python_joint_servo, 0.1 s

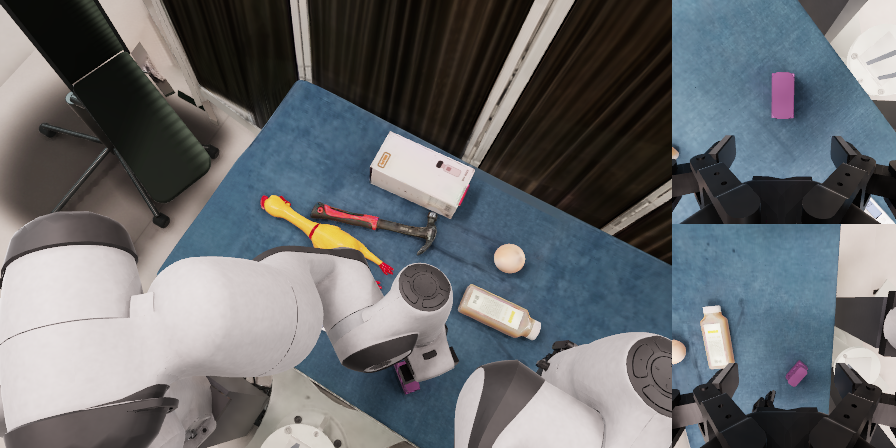R joints 1 -40 0 -154 -1 113 45, 329 -245 310, -2 -2 -100, -100 -4 2, 85. L joints -11 5 -32 -147 -12 151 50, 316 -70 108, -10 -11 -99, -80 60 2, 85. Camera 161 -19 1092, 28 18 -94, 55 -84 0
right.servo_j([0.015, -0.691, 0.008, -2.684, -0.011, 1.975, 0.777])
right.gripper.move(0.085)
left.servo_j([-0.186, 0.092, -0.562, -2.566, -0.209, 2.637, 0.868])
left.gripper.move(0.085)

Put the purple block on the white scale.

left.servo_j([-0.162, 0.173, -0.644, -2.551, -0.227, 2.699, 0.881])
